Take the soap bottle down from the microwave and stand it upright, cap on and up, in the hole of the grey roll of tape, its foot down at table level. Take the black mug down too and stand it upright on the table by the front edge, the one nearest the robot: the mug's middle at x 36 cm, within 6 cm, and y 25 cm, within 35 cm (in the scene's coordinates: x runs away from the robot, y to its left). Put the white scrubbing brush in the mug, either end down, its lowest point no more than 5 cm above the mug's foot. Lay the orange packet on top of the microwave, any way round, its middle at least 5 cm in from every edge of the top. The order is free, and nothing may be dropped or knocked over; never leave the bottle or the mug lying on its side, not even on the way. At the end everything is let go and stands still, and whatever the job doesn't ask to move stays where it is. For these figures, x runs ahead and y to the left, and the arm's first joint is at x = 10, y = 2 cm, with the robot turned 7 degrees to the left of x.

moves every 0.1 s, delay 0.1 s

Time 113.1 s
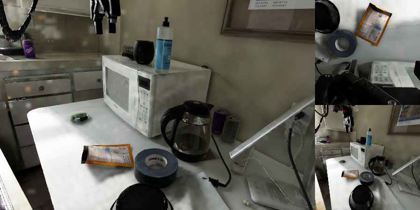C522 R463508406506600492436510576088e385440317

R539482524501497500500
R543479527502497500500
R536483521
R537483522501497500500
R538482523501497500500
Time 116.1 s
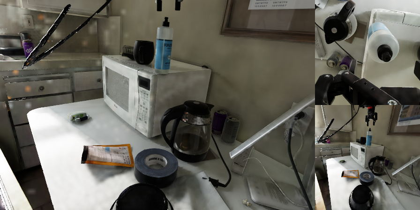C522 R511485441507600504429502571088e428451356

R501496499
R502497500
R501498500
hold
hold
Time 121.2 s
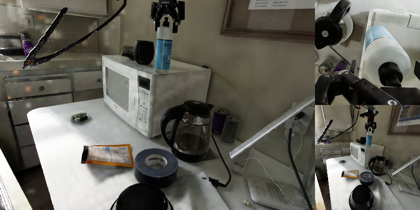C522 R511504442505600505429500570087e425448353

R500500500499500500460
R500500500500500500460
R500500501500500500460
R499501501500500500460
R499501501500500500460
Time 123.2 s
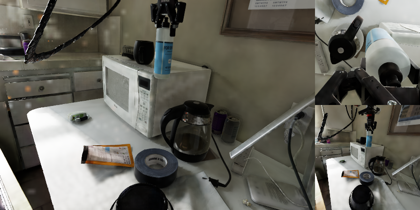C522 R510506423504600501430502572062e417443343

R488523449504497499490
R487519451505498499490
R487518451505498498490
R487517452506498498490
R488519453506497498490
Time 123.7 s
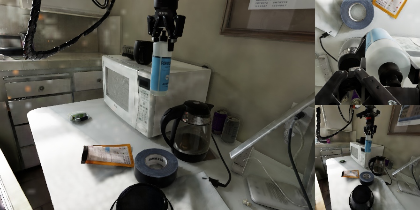C522 R508516406503600500430502572062e410440335

R489521454506497498490
R490522455505497498490
R492524458505498498490
R494527459505498498490
R496528461505497498490
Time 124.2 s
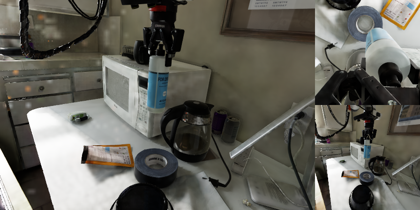C522 R506526390503600500430502572062e403439328

R500532469505497498490
R504536476505497498490
R506537483504498497490
R509541490504498498490
R511543496504498498490
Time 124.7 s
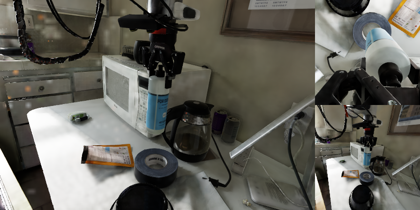C522 R507539381503600502430501571062e403439327

R512541498504498498490
R510531499504498498490
R508525499504498498490
R506520499504498498490
R504517499504499499490
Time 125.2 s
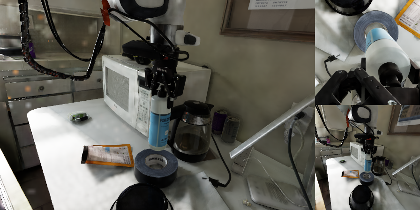C522 R510554381503600501429502571062e410440331

R503515498504499499490
R503513498504499499490
R503510498505499498490
R503509498505499498490
R502508498505499498490
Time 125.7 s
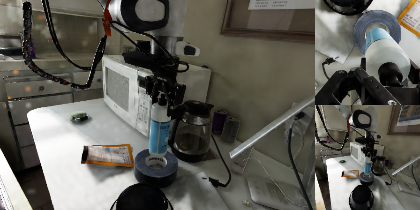C522 R511560381503600501429502571062e413440333

R502507497504499499490
R502506497504499499490
R502503498504499498490
R502501498505499498490
R502499498505499498490
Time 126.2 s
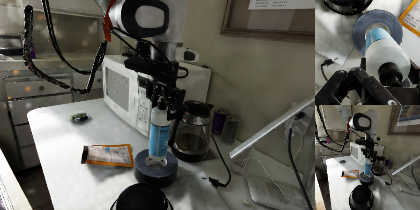C522 R511563381503600501429502571062e415441334

R501498497505499498490
R501497497504499498490
R501497497504499499490
R500497497503499499490
R499496498
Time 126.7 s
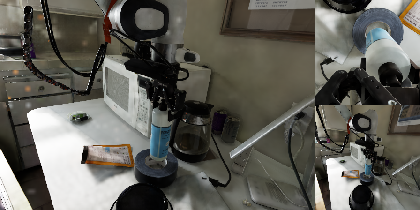C522 R512564381504600503429501570062e415441334

R498496499
R497496500
R497497500
R498499501
hold
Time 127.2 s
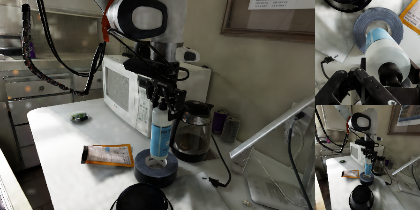C522 R512563380505600504428500570062e414440333

hold
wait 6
R501504500
R500507500
R499509500
R499512500
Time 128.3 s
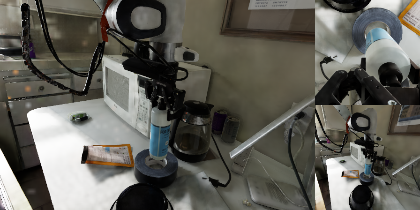C522 R511563380504600504428500570062e413440333

R499512500
R500513500
R500512500
R500512500
R499512501
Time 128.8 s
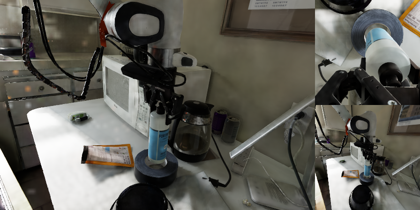C522 R510566380504600504428500570062e414441333

R499512501
R500512501
R501513501
R501513501
R501513501
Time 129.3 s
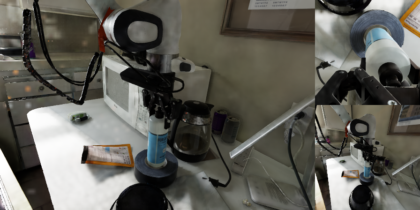C522 R510570380504600504428500570062e416441334

R501513501
R501513501
R501513501
R501513501
R501513501
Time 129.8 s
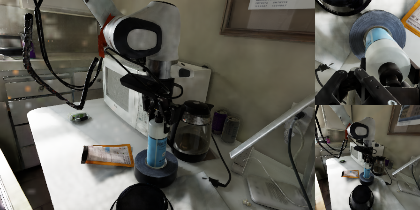C522 R510574380505600504429500570062e418442336

R501512501
R502510501
R501510501
R501511501
R501512501
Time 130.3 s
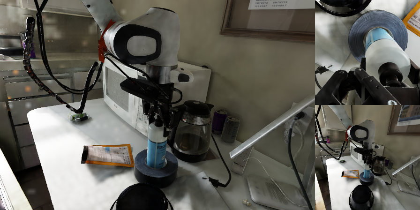C522 R510577380505600504429500570062e420443337

R501513501
R501513501
R501513501
R501509501
R501507502
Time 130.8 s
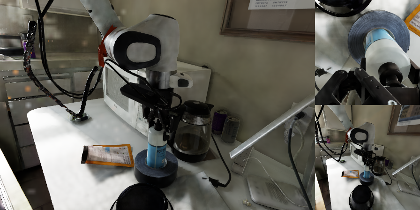C522 R510581380505600504429500570062e422443338

R500505501
R500505501
R500505501
R500505501
R500505501
R500505501
R500505501
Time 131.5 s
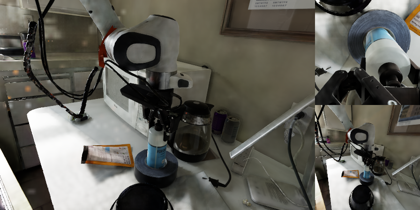C522 R510581380505600504429500570062e422443338

R500500500
hold
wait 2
R500500500500500500526
R500500500500500500526
R500500500500500500526
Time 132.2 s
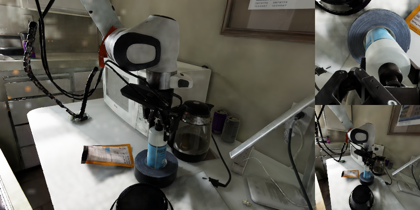C522 R510581380505600505429500570066e422444338

R500500500500500500519
R501498500500500500510
R501497501
R501497501
R501497501
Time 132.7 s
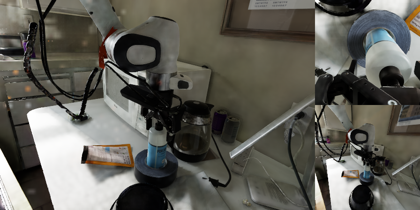C522 R510581380505600504428500570088e423444339

R500497500
R500498500
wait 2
R499499499
R498480498
R497462497
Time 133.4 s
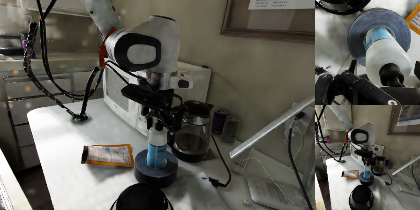C522 R510581380505600505428500570088e422443338

R495441503
R493428509499499499500
R492428523498499497500
R492434536497499496500
R492442546496499496500
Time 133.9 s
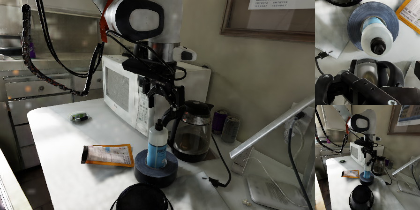C522 R510560386506600507427500568088e413440333

R493448551496499497500
R496451552496499497500
R499451551495499497500
R500452551495499496500
R501454553495500496500
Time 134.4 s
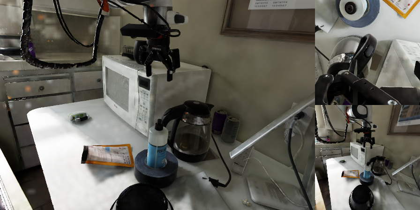C522 R507539407511599507423504564088e408440333

R500458557495500496500
R500462560495500496500
R501470555495501497500
R502476549495501497500
R504481544495502497500
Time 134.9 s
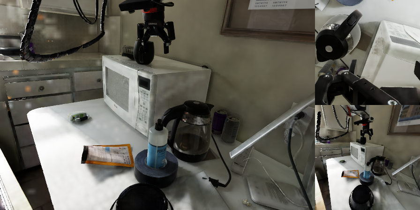C522 R503521429515599506420509560088e410441339

R506488531495502498500
R504489532496502498500
R503488534496502498500
R501486540496502497500
R501489532496503497500
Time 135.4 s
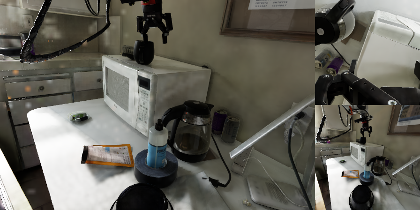C522 R502514442516599505419511557088e415443345

R500490535496503497500
R500490537496503497500
R499488542496503497500
R501492534497503497500
R501492536497503497500
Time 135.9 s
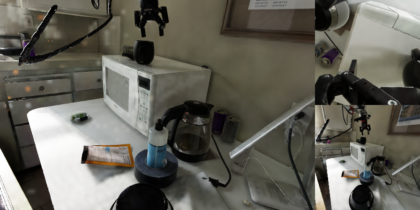C522 R498508456518598504418513556088e419446353

R501493538497503497500
R499491541496503496500
R500494536497503497500
R500496533497503497500
R502497528497503497500
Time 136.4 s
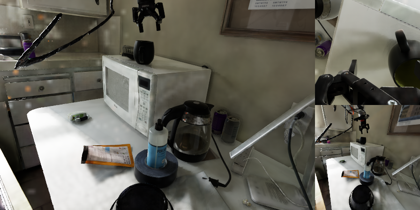C522 R495504468519598504417514554088e422451362

R503497525497503497500
R503498523498504497500
R503499520498504497500
R503501516498504497500
R503501514498504497500
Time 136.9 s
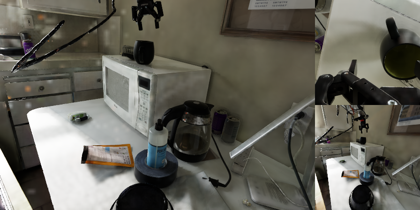C522 R493502476520598503417515553088e425457369

R503501513497504497500
R503501512497504497500
R502501512498504497500
R503502510498504497500
R504503507498504497500
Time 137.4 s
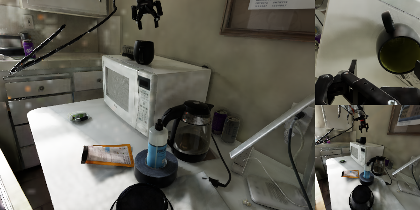C522 R493501480520598503416516553088e426460373

R504503504498504497500
R504503503498504497500
R504504502498504497500
R503504501498504497500
R502504502498504497500
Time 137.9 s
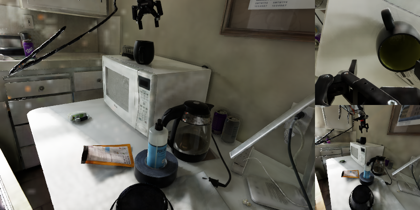C522 R493501481521598502417516554088e427462375

R501503501499503498500
hold
hold
R502498498
R502499498
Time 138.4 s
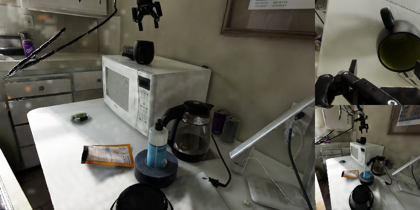C522 R493502481523597501419519556088e426463376

R501499498
hold
hold
hold
hold
R502514499500499500460
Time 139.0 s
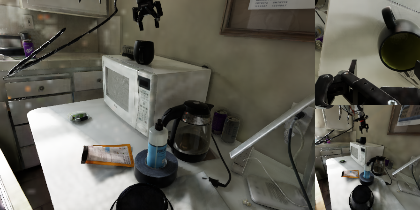C522 R494502481523597501419519556088e427463376

R504525498499499500460
R505529498500499500460
R506529499501499500466
R506525499502499500477
R505520498502499500486
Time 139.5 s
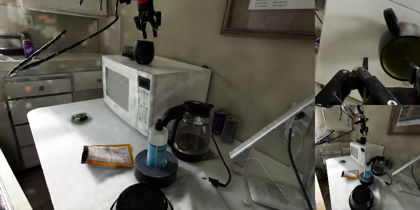C522 R495510481523597499419520555052e427463376

R503516497
R502512497
R501510497
R501509497
R501509498
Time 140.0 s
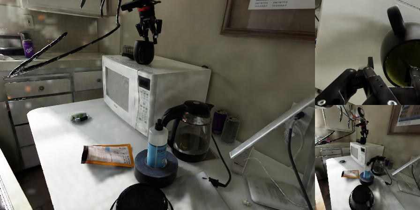C522 R497516481523597499419520555043e428463375

R501509498
R501507498
R500504498
R499501498
R499499498
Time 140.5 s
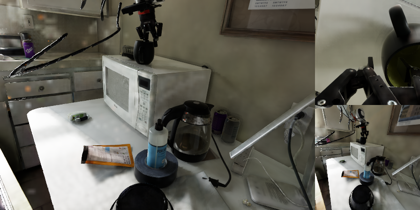C522 R498519481523597498419520555043e428463375

R499499498
R498500498
R497501498
R497502499
R497502501
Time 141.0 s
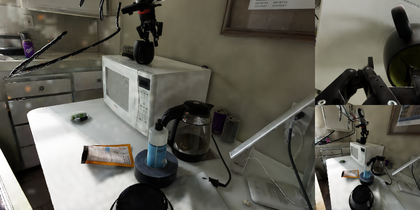C522 R498519480524597500419520555043e427461373

R497502502
R498501502
R499500502
hold
hold
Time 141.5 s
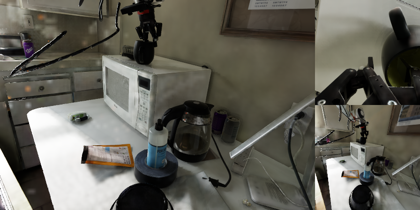C522 R497519480523597500419519555043e427460373

hold
hold
hold
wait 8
R500501501499500500460
R500501501499500500460
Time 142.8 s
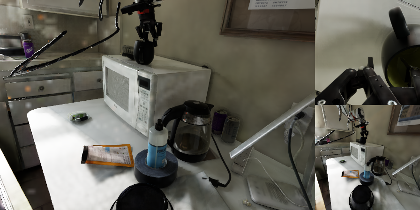C522 R497519480523597501419519555042e427461373

R500501501499500500461
R500502500499500500470
R500501500499500500480
R500501499499500500490
R500500499499500500491
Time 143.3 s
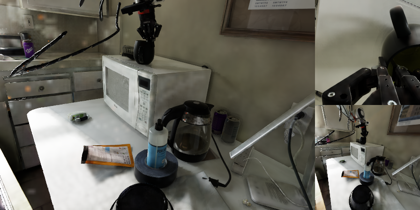C522 R498519480523597501419519555010e427461373

R500500500500500500491
R500500500500500500491
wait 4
R492487495
R485474490
R473476482
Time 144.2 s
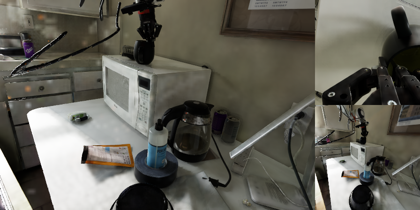C522 R497519480523597500419519555009e427460373

R463479474
R456485467
R465490469
R465494467
R465497466503501498492
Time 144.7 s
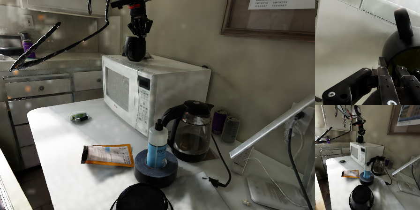C522 R486515475522598498418519554009e421454367

R461499464503501498492
R469498470503501498492
R467498468503501498492
R465500468504501499492
R461503465504501499492
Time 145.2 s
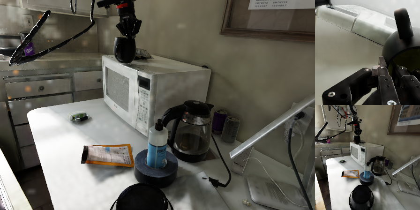C522 R474517467522598497418520554009e414447357

R470501471504501498492
R469504470504501498492
R467507470504501498492
R463511468504501498492
R471507473504501498492
